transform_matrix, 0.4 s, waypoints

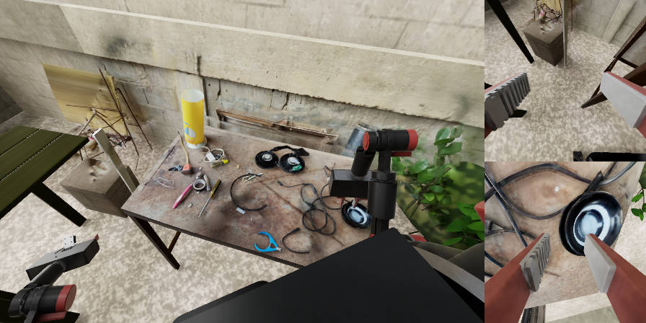R 309 -509 77, -10 -19 -98, -52 -83 21, 33. L 556 409 -46, 75 3 -66, 2 -100 -1, 70. Base. Head -20 48. Camera 107 -20 684, 63 -25 -74, -35 -94 2
right matrix: 0.846 -0.523 -0.102 0.309 -0.533 -0.826 -0.186 -0.509 0.013 0.211 -0.977 0.077; gripper: 0.033
left matrix: 0.660 0.024 0.751 0.556 0.005 -1.000 0.027 0.409 0.752 -0.015 -0.659 -0.046; gripper: 0.070
base: 0.000 0.000 0.000
head: -0.349 0.837

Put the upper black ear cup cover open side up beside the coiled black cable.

right matrix: 0.846 -0.522 -0.108 0.303 -0.533 -0.825 -0.188 -0.518 0.009 0.217 -0.976 0.034; gripper: 0.032
left matrix: 0.660 0.024 0.751 0.556 0.005 -1.000 0.027 0.409 0.752 -0.014 -0.659 -0.046
head: -0.348 0.836
